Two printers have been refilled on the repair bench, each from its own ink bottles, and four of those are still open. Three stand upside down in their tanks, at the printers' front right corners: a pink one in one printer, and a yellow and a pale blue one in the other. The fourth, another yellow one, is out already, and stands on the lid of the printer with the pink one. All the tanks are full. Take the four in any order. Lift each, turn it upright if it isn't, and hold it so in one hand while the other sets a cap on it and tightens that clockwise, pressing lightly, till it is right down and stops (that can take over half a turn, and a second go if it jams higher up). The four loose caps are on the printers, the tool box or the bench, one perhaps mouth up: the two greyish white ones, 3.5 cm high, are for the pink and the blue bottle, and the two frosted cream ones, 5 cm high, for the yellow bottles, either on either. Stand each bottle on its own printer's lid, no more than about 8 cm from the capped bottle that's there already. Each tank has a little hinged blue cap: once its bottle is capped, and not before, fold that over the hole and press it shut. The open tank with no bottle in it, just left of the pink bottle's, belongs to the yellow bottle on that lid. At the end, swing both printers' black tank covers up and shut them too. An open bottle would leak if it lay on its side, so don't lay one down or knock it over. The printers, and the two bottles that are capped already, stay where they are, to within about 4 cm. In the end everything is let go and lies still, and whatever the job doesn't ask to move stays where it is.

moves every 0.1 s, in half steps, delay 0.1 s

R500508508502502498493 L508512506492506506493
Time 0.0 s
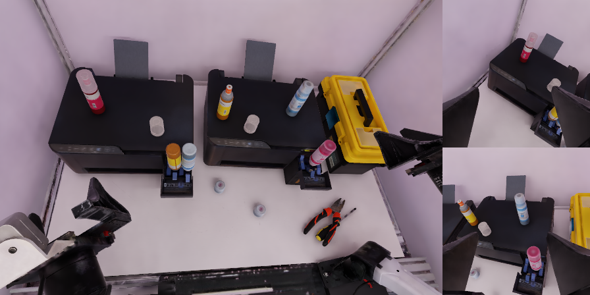C559 R603593319469497595592522531089 L456592276447499584581473551089

R497516514504506498493 L515522515486510509493
R495530524508510496488 L529538525475520517488
R497528528516514499492 L540550536465526522493
R500534534522524499488 L560568549454538530488
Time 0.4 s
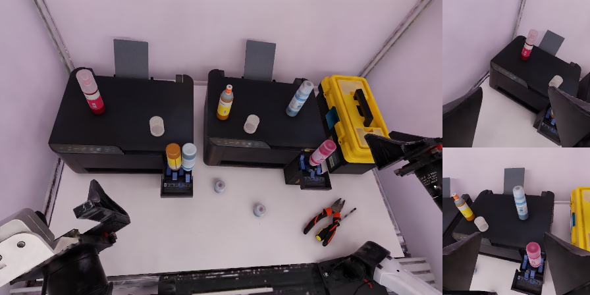C559 R601600321469501595593520530078 L457594277449502586583478550078

R506538540526530501492 L573580556446546535493
R506558540528536501488 L587598558440556541488
R512572539528542503492 L595608557436564547493
R515586525528542505492 L605616555433570549490
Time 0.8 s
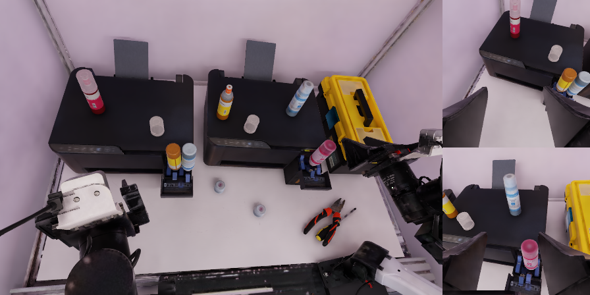C559 R598617327478500597597514522064 L466605286466517592594502535065

R517586515526542507500 L614616552433574551495
R520578505522536509500 L620612552437578551500
R518572499518530509500 L622608550443580551500
R516548499515524515500 L622604546449580550500
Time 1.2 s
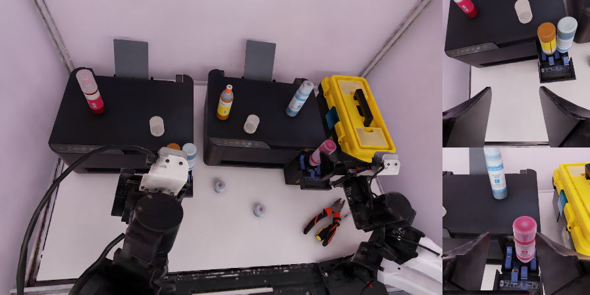C559 R597639329491496600599507509059 L483622295490544589595530495058

R512528501515518519500 L626600542456582546500
R508508504511512515500 L626600536460582540500
R502502506508508508500 L626598534464580534500
R500492504506504506500 L620596540471576527500
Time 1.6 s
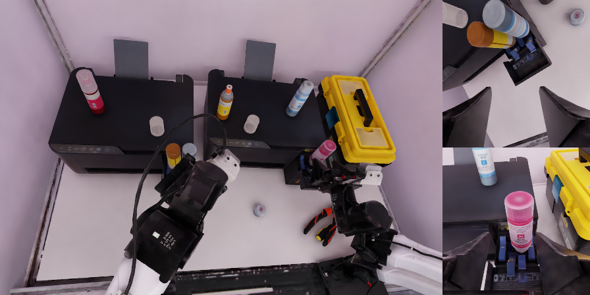C559 R598649330499495600600508502059 L500641303507568573576544451058

R502488502506502506500 L620596546475574523500
R502488498504502504500 L607600559479566519500
R504488498504502504500 L601600567483560515500
R504490498 L588596573484550501500
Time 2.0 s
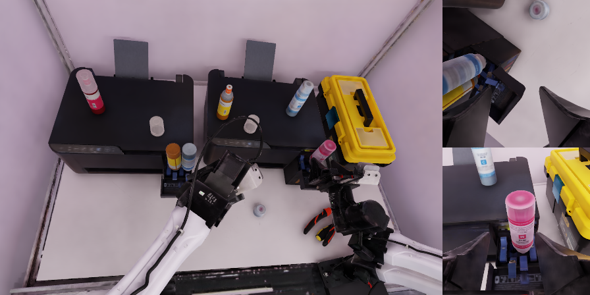C559 R597650330499494600600509501059 L514662309515584552549540422058

R504490498 L582588576484542491500
R502490498 L567572569481526473500
R502492498 L553564565476512461500
R500496500 L536546548476502457500
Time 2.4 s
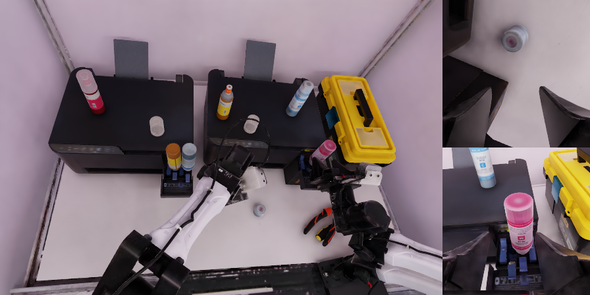C559 R598649330500493600599510500059 L522682316522591534534526410058

L530532534476498457500
L525516519484498467500
L519506513487500475500
L519494511495500482500
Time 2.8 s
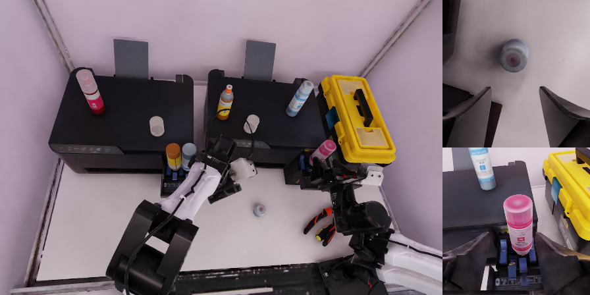C559 R598648330501493600599511500059 L522691320533592522539508408058

L519486511499500486500
L517480513503500488500
L517478513502500490500
L515480513502500490500
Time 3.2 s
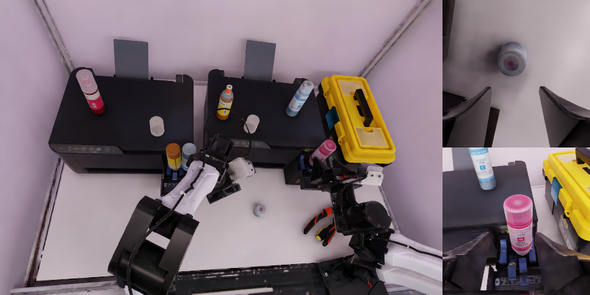C559 R598648330501493600599511500059 L523693320536591520540505408058

L515480513502500490500
L513482511502500492500
L508488506
L504492502
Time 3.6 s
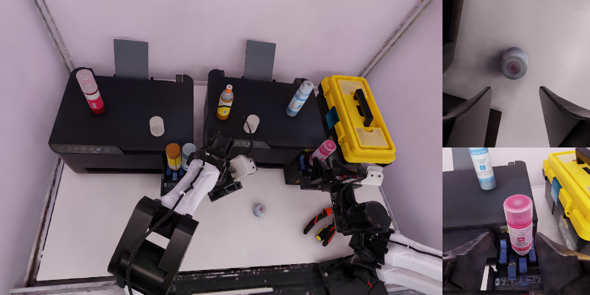C559 R598648330501493600599511500059 L524691321539590521539505408058

hold
hold
hold
hold
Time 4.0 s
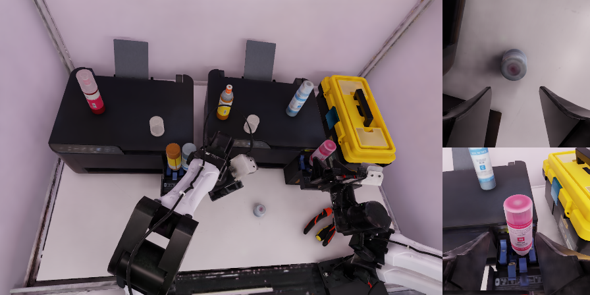C559 R598648330501493600599511500059 L525690321539590521540504408058

R502496508500502500500 L504498506
R505492516500506500500 L509498510
R509492526498512496500 L515506513500502500500
R512490537496516496500 L518520509
R514482547496518496500 L520536503492504504500
R513478551496520498500 L520542503492506506500
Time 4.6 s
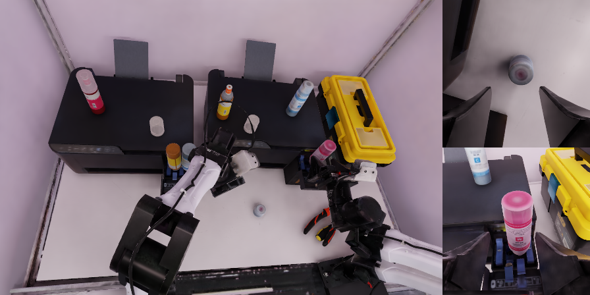C559 R598651333504497600600505496059 L526690324540589522540505409058

R513482551496518498500 L524538505494506504500
R510488549496516496500 L524536505496506504500
R510494541496512496500 L520532505498504504500
R506492532498510498500 L516528507498504504500
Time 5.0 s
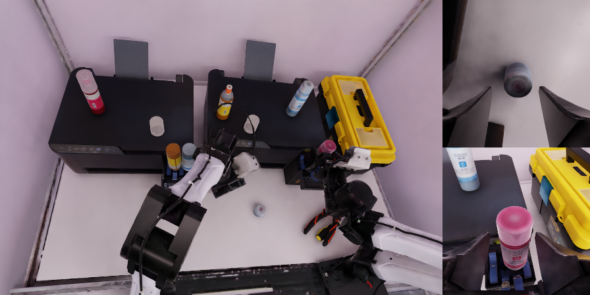C559 R600651340513500599599501487059 L528695324539590517538500408057

R505488520500506500492 L512522507500502504494
R503488514502504502492 L508516504502502504494
R503488510502504502487 L506512504504502502488
R504486508502502502492 L504510500502502504492
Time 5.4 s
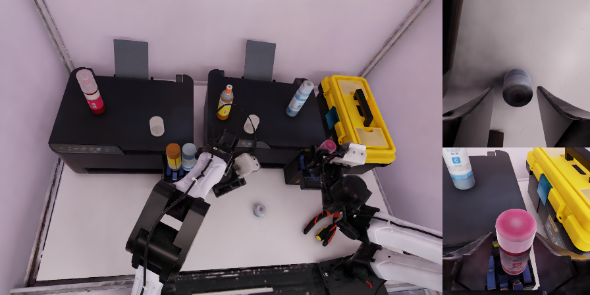C559 R600653342515502599599498485051 L529697324539591515538499407051

R506486508502502502495 L502512498502502504494
R506484508 L502512496
R506484508 L502512496
R506484508 L502512494
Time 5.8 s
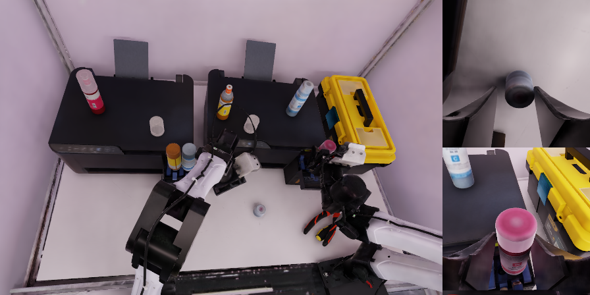C559 R600653342515502599599498485044 L530697325540590516538500407044

R504484506504502504460 L500512494500502504460
R500486504502502502460 L498510494498502504460
R500492502502500502465 L496508496498500504467
R500492502502500502465 L496508496498500502467
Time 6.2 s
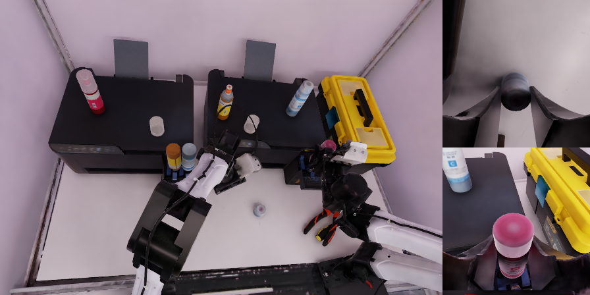C559 R601652343516502599599498484036 L530697325539591516537501407033

R500494502502500502465 L496508496498500502467
R502490498506500504490 L494500494500500502490
R504486494510502506490 L494492492
R506478492514502509490 L494478492504500500490
R507470488515500511490 L494464492508500498490
R509460486517500513490 L496452494510500497490
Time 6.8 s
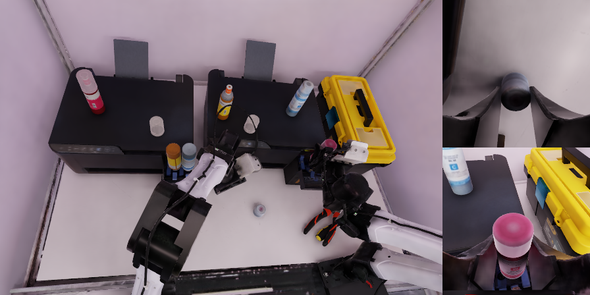C559 R601650343516500599599499484036 L530697325539591516537501407033

R511454485517500515490 L496440498514500495490
R513450483519500517490 L498444500512500495490
R513448483519500517490 L498456498510500495490
R513444481519500519490 L498470494506500496490
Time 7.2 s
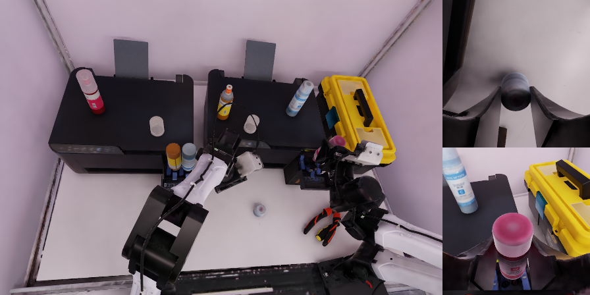C559 R602642341516492598598509484036 L530693325540589520537504407033

R513444481519500519490 L496478494
R513456483515500515490 L496478494
R509468486513500513490 L498478494
R504482494508500506490 L498478496
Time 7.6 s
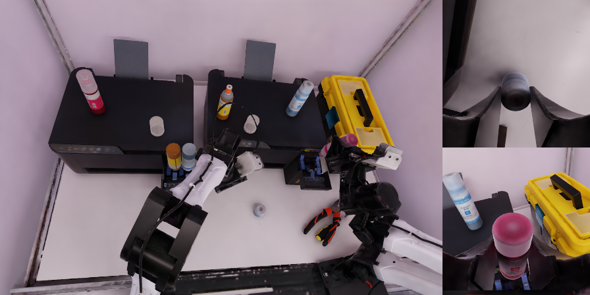C559 R605633339518485597597519485035 L530692325540589521537505407033

R500492496504500504490 L500482498
L500492500
hold
L498508496
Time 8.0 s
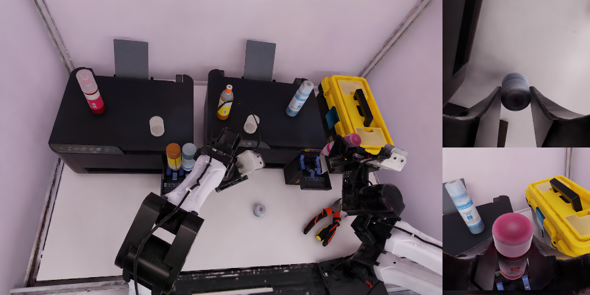C559 R605632338518484597597521485035 L530689325541588523538507408033

L498506498
L500506498
hold
hold
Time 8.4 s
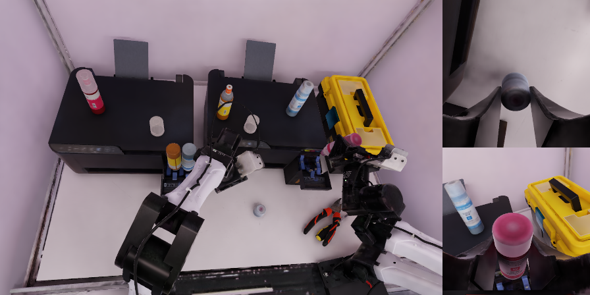C559 R606632338519484597597521485035 L530689324541588523538506408033

hold
R496502500
R496504500
R496504500
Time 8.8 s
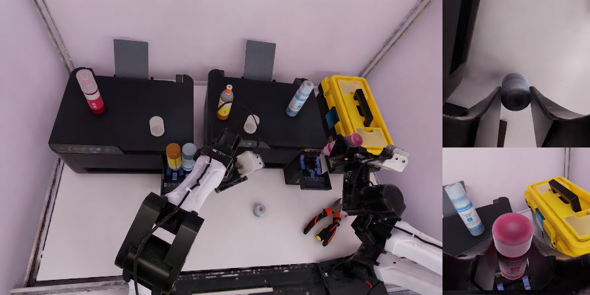C559 R606631338519483597596522485035 L530689324541588523538506408033

R498506502
R498506502
R500506502
R500504500
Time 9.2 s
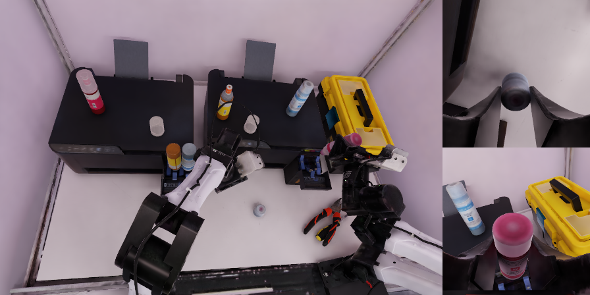C559 R605631338519483597596522485036 L530689324541588523538506408033

hold
hold
R484504499500490502490 L499496488494492502490
R470506498498480504490 L497488476490484505490
R446508495496466508490 L496476462484472507490
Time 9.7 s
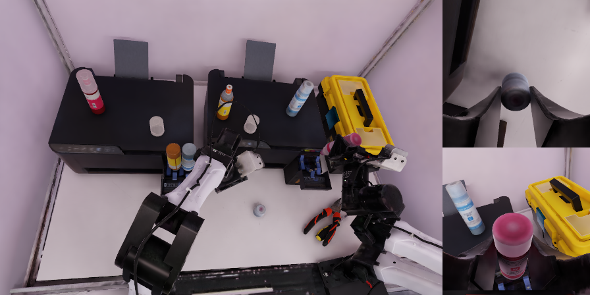C559 R605632338518483597596522486036 L530689324541589522539505408033

R426510490493452514490 L494462452482464509490
R403518479487436521490 L491442449484456509490
R385526470481424527490 L488420451490450507490
R368540453466414534490 L488404455494446506490
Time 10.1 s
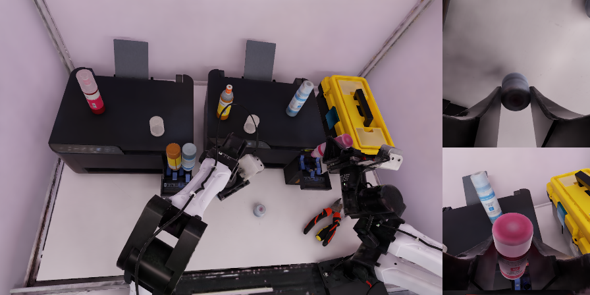C559 R597633337500486599596527504035 L530689316534593517551497414033

R357552439452408540490 L488402457498444506490
R358558419436406543490 L486406457498444506490
R363558403424406544490 L484414453498444506490
R377552388414414544490 L484414453500446506490
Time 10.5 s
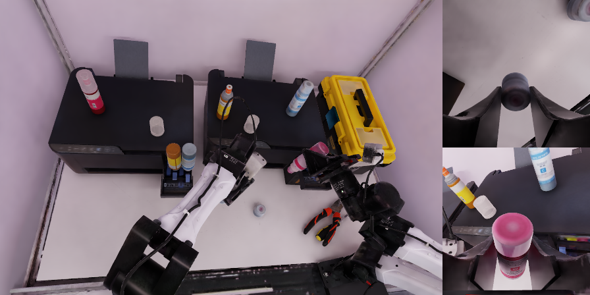C559 R579640330462501592583545534035 L530678309528594521569495428033

R390544378406420541490 L486414453502446504490
R406536375398430537490 L490412455504446502490
R420532374392436533490 L492412456504446498490
R434528375385446526490 L492412456506446496490
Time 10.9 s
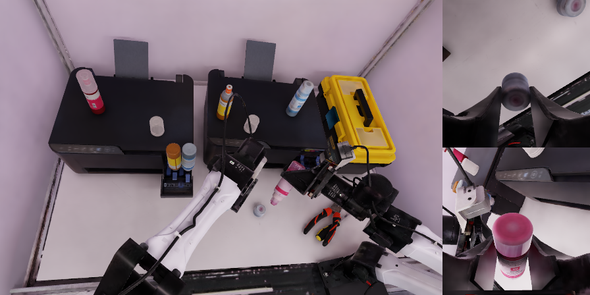C559 R563646314428525565559572537036 L530669302522595524584495445033

R446524377381452520490 L492414456506446494490
R458514380379460512490 L492414458508444492490
R464508382377464508490 L492414460508444492490
R474502383376466500490 L490414463510442491490
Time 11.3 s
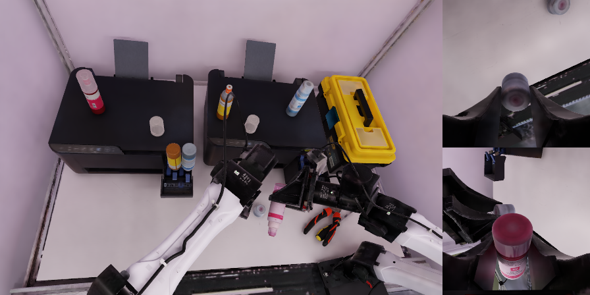C559 R555652298415545528548588506036 L532660295519594529593492465033

R480498383374468496490 L488414465513440489490
R484492383374468488490 L484416469513440487490
R486488381377468484490 L481418471515440485490
R487488391377470478490 L481418475515442483490
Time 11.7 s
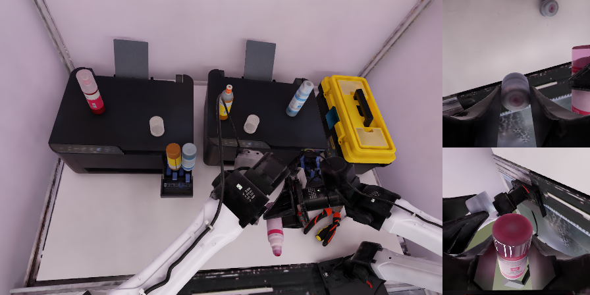C559 R551655284416553489553578466036 L533650289517592536598486488033

R489490401379472474490 L481418473515442481490
R492498418381476468490 L483418471513444477490
R492502429386478466490 L484418467513446475490
R493506446396482465490 L486422463509448472490
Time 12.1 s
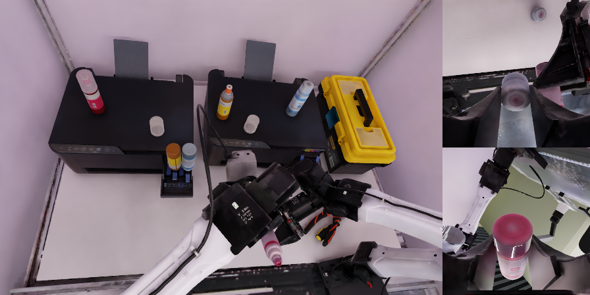C559 R548658272426548452567545441036 L533640284518589543597476510033

R492508456404486465490 L490426459507452472490
R496506466419490470490 L494436454503454472490
R497502472429492472490 L496444452501456474490
R499498480445494479490 L498458452497456478490
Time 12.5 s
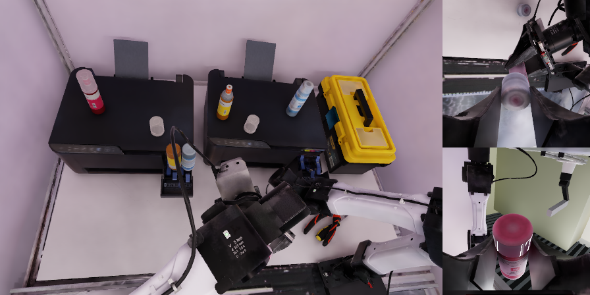C559 R546665267437538432576509435036 L536632276522586546589462526033

R501498486455496482490 L498466456495456482490
R502490490467498488490 L498482464495456488490
R504482492472498493490 L496494468494454494490
R504476492476500495490 L495506480496456500490
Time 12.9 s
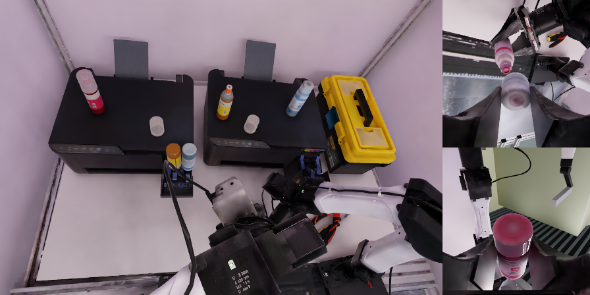C559 R546668266440533427577497436036 L539629266524586545580457542033

R504476492478500495490 L497514488498456504490
R504478492478500495490 L500516500500466508490
R504478492478498493490 L502514504504474508490
R504480492482498495490 L496504510506482506490
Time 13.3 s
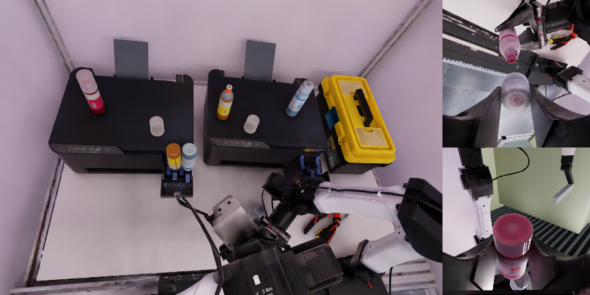C559 R545668266440531426577495436036 L541632261517589542573460556033

R504484494486500495490 L489494513508488504490
R502492494490500498490 L485488515510492504490
R502498496 L483488515510494504490
L483488515510494504490
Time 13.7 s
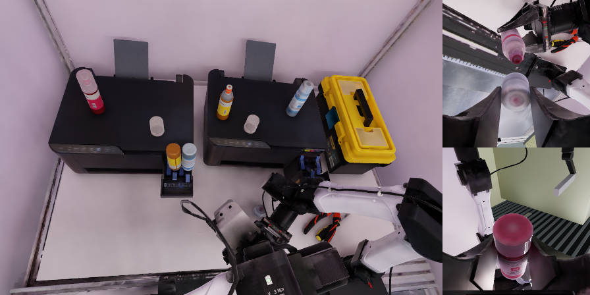C559 R546665265441527424577489437036 L542633261515590542571461559033

R502504498 L483488515510496504490
R502504500 L485490513510496504490
R502504500 L490494509508498504490
R502504500 L494496506
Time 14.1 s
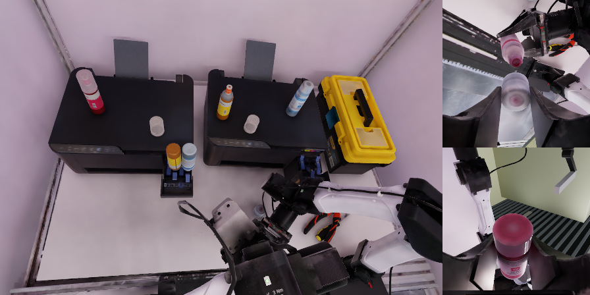C559 R546665265441526424577488437036 L541632262513588545570460559033

R502504500
R502504500
R502504498 L502502498
R502504498 L502504496
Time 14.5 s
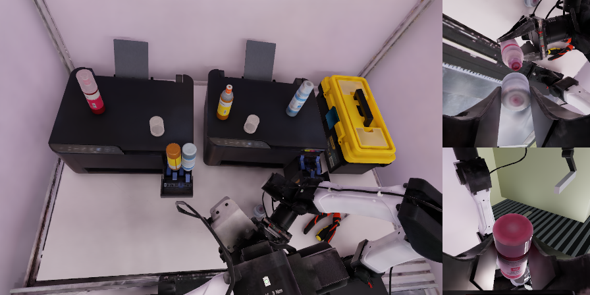C559 R546665265441526424577488437036 L540632263511588547570460559033

R502504500 L502504498
L502502498
L502502498
L502502498
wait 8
L498506508498496502490
L495510516498492502490
L493514524496490504490
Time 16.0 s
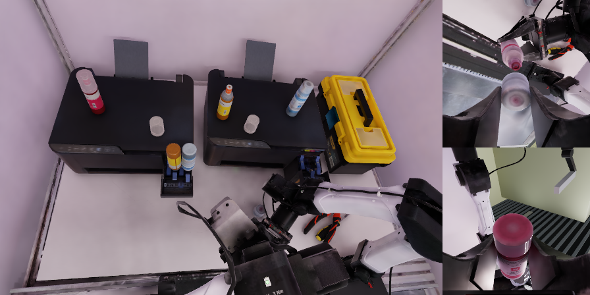C559 R546665265441526423577487437036 L540632263511588547570460559033

L491518528496488506490
L495524524496490508490
L499530516496494510490
L503532512493496512490
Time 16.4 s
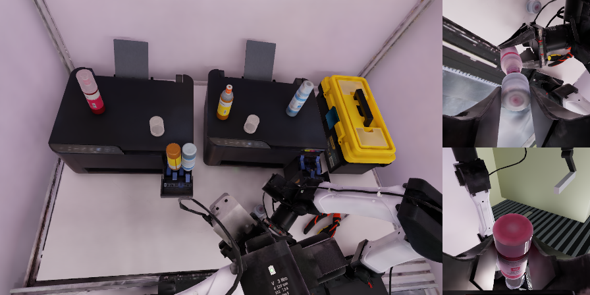C559 R546665265441526423577488437036 L540634266507588546569462562033

L503536510493496514490
L503534510493496514490
L502532508493496512490
L500528508494496510490
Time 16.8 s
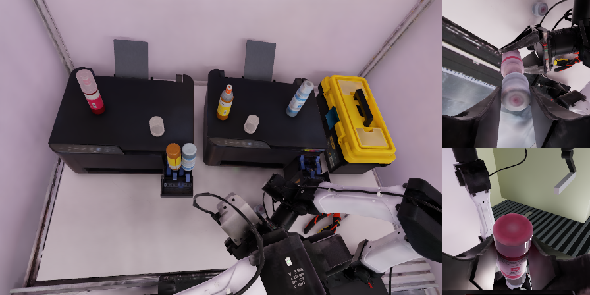C559 R546665265441527424577488437036 L542638267501590544571468563033

L500526508496496510490
L496520506496496508490
L494516506496496506490
L494510506
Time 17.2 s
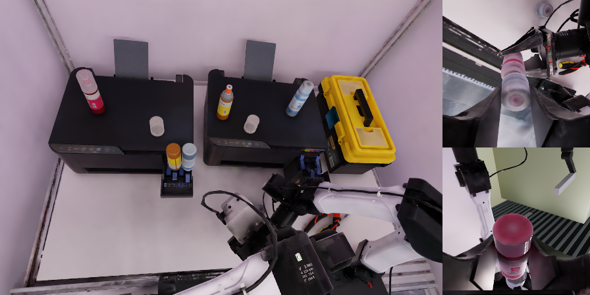C559 R546666265441527424577488437036 L543641267498590543572471563033

L492508506
L492508506
L492508506
L494508504
L496506502
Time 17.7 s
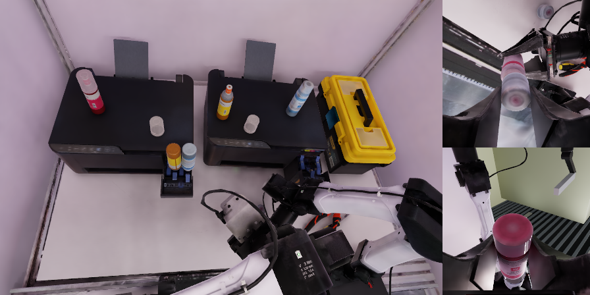C559 R546666265441527424577488437036 L542641268497590543571472564033

L498504500
hold
hold
hold
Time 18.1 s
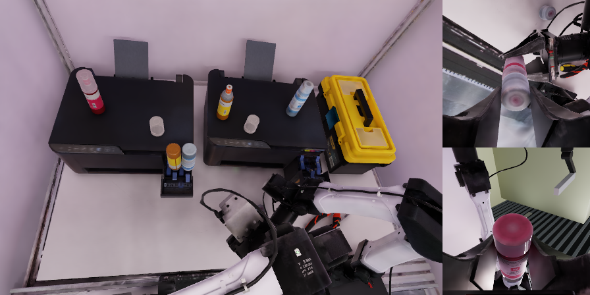C559 R546666265441527424577488437036 L542642268496591542571473565033

hold
L504508502500502498490
L510518502
L512524505500504496490
L514520507502506494490
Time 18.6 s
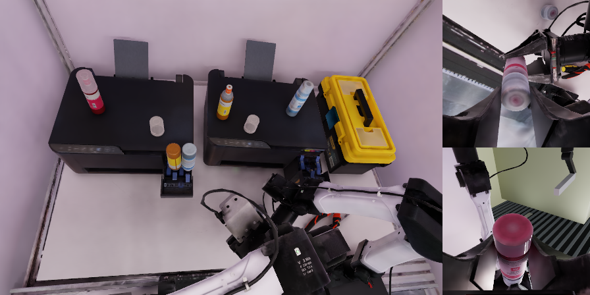C559 R546666265441528424576488437036 L542644268496591541571474565033

R500490498 L516518509506514494490
R500486498494498506490 L517516511508522496490
R500482498494498506490 L521512511514538501490
R500482498494498508490 L525510513518552505490
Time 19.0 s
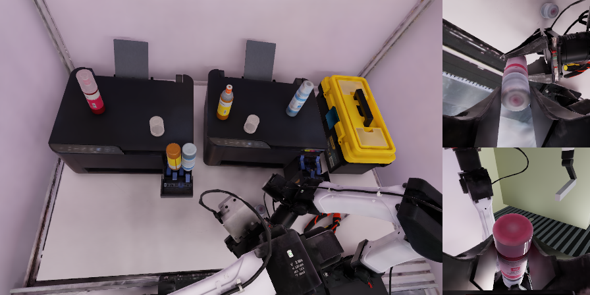C559 R546668265442531425576487436036 L542646268499591542574472561033

R498480498494498508490 L529506513524570507490
R498480500496498510490 L531504514528584507490
R498480500496498510490 L533500514532598508490
R498480500496498508490 L533500514536608510490
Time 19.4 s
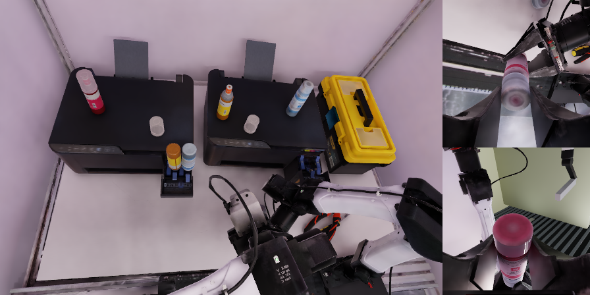C559 R546668265442531425576486436036 L543646268510587547589471535033

R498482500496498508490 L532502510537614514490
R498486500496500506490 L530504507537616516490
R498488500 L528506505537618518490
R498492500 L526510501537618520490
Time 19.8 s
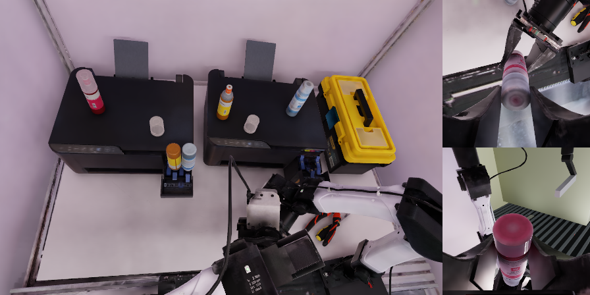C559 R546667265442529424576486437036 L544645269532580551595473484033

R498494500 L522514499537620520490
R498496500 L520516495537620520490
R498496498 L516516493537622520490
R498496498 L514516491537622522490
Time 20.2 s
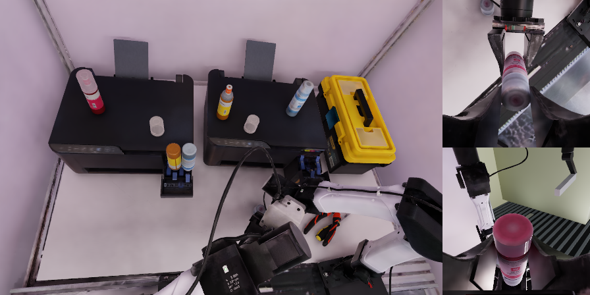C559 R546666265441528424576487437036 L545644268551575541575484436033

L509514488537620520490
R502500496 L505512484537620520490
R502504496 L501514482535620520490
R502504496 L499516480535622520490
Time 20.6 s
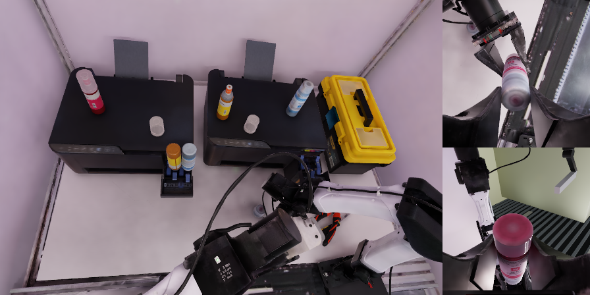C559 R546665265441526424576488437036 L546644268563574523533501406033

R502506496 L495518480535620522490
R504506496 L491516480535620520490
R504506496 L489518479535620520490
R504506496 L487520479533620520490
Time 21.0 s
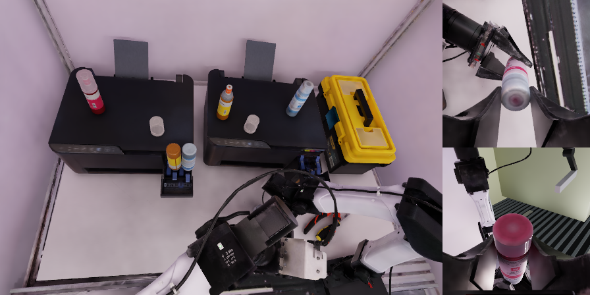C559 R546665265441526424576488437036 L546644266565576502482518403033

R504506496 L487518481533618520490
R504504496 L487516483533616518490
R504502498 L487514489531608516490
R504502498 L488512493529598515490
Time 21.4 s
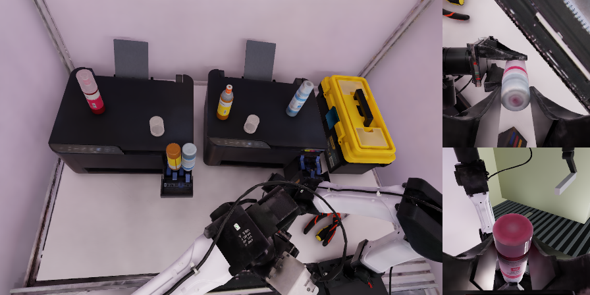C559 R546666265441527424576488437036 L545645265555582483437527427033

L492510498525582511490
L494508502524568509490
L500500500500500500490
L500500500500500500490
